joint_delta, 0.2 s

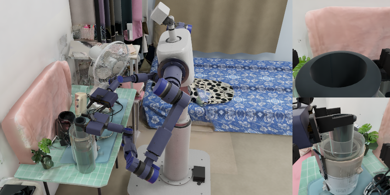R joints -70 107 -139 88 -149 35 -35, 470 197 279, 35 91 -21, 93 -36 0, 82. L joints 45 44 -2 -111 65 71 -113, 514 318 285, 99 -10 8, -10 -100 -1, 81. Base. Camera -64 1635 1388, 13 -82 -56, -99 -15 0

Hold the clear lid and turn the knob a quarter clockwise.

L500500500500500500500501 B500500500
